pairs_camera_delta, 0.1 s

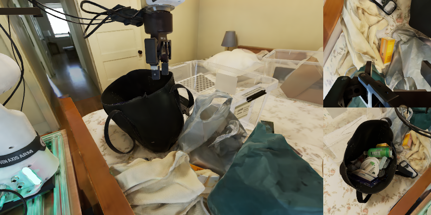R -2 -94 470, 4 94 35, 34 -34 88, 75. Camera 545, -4 -86 -51

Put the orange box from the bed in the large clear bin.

position x=+34 y=+39 z=+2 rotation rx=-1.6 ry=+5.1 rz=+3.1 grip=-3
